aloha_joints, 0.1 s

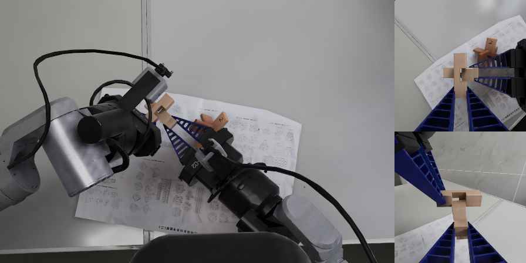R joints 0 -22 37 -98 45 -9 -37, 366 34 121, 70 71 -9, 71 -70 2, 19. L joints -39 44 -36 -124 46 86 68, 364 72 159, 34 -33 -88, -69 -73 1, 19. Camera 143 -8 1129, 20 -1 -98, -3 -100 0
[-0.676, 0.761, -0.636, -2.172, 0.795, 1.493, 1.182, 0.18, 0.001, -0.379, 0.649, -1.709, 0.786, -0.158, -0.645, 0.19]

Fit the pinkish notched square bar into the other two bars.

[-0.670, 0.756, -0.650, -2.162, 0.784, 1.477, 1.193, 0.00, -0.010, -0.393, 0.659, -1.712, 0.765, -0.152, -0.616, 0.00]
